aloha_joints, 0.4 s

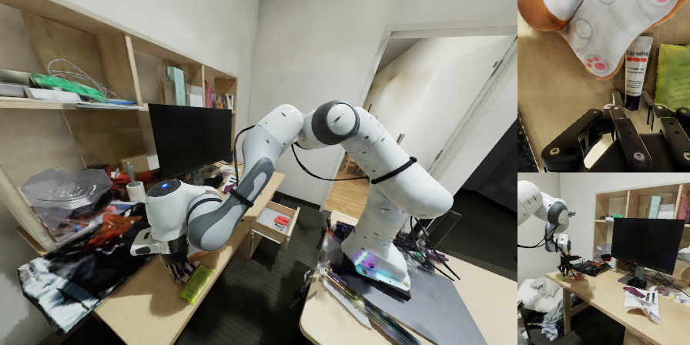R joints 19 52 27 -91 -32 137 -36, 504 466 16, 0 0 -100, -99 -13 0, 27. Camera 180 600 554, 46 -79 -42, -83 -54 12
[0.338, 0.915, 0.473, -1.590, -0.557, 2.385, -0.622, 0.31]

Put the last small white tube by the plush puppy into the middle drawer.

[0.338, 0.915, 0.472, -1.590, -0.555, 2.385, -0.622, 0.00]
